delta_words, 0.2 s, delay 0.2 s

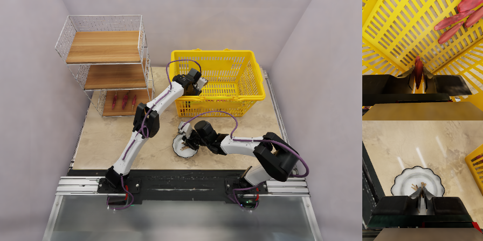R 32 918 373, -71 63 30, 39 0 92, 9. L 61 903 617, 28 90 33, 76 0 -65, 22. Camera 957, 1 88 48, 100 -1 0

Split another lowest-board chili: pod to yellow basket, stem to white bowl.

R left 1 up 1 tipaway 0 open 13 L open 13
